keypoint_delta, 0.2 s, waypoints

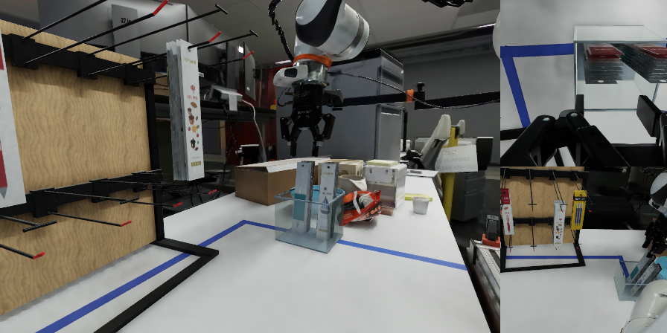R 135 56 637, -10 98 -15, 80 -1 -60, 53. Camera 267, 0 13 99, 100 2 0

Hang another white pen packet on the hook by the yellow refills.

R495503500492499501500501496
